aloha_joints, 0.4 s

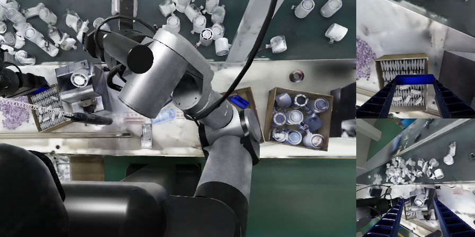R joints -43 -22 15 -135 -42 96 -23, 396 16 377, 57 58 -59, 10 -75 -65, 59. L joints -25 72 -35 -104 61 72 34, 340 370 113, 16 7 -99, 36 -93 0, 68. Camera 154 -198 855, 10 6 -99, 0 -100 -6
[-0.444, 1.255, -0.606, -1.817, 1.064, 1.256, 0.587, 0.66, -0.748, -0.380, 0.257, -2.357, -0.739, 1.673, -0.400, 0.57]

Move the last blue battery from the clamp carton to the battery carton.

[-0.453, 1.274, -0.578, -1.811, 1.144, 1.272, 0.606, 0.26, -0.759, -0.377, 0.268, -2.364, -0.729, 1.674, -0.400, 0.57]
